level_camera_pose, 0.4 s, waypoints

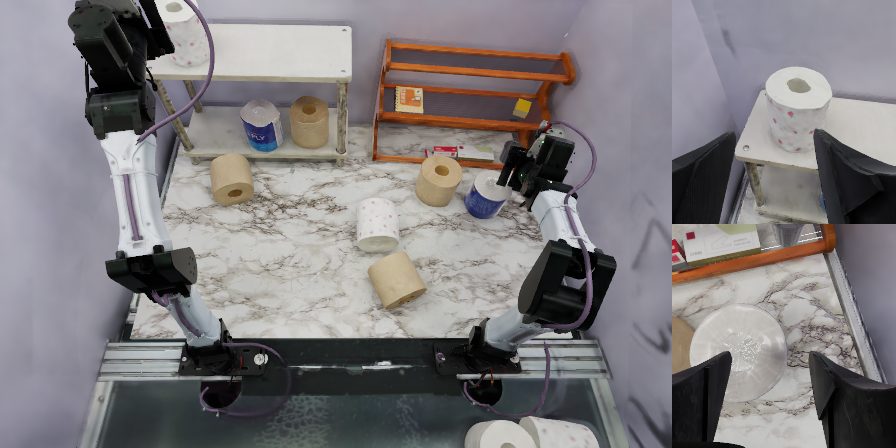R 474 795 584, 23 59 78, 96 2 -29, 65. L -357 424 660, -18 -9 98, 98 0 18, 65. Camera 958, 0 87 49, 100 0 0
R619699396523559578596502471065 L411606415482491598598500518065

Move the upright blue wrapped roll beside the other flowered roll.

R619707396525559576595500469064 L412634390484532593599500517064
